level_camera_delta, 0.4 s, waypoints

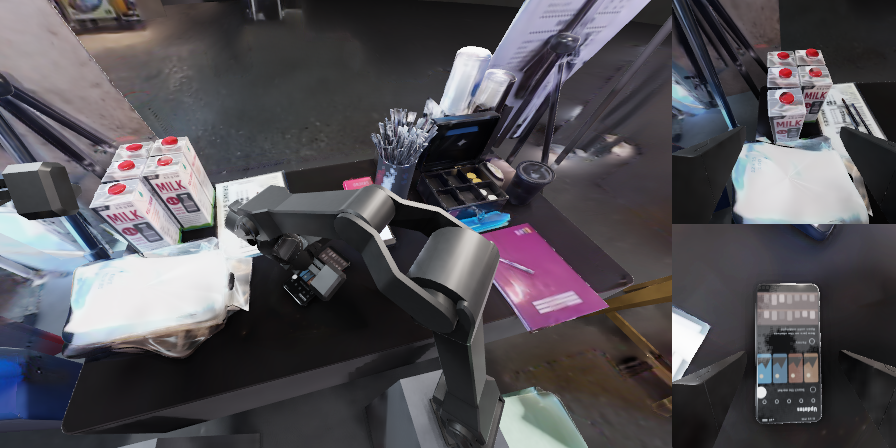R -47 490 280, 29 92 26, 71 -2 -70, 85. L -416 239 252, -15 62 77, 98 1 19, 86. Camera 535, 0 77 64, 100 0 0

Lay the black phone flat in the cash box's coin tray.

R498529502500500500501 L500500500
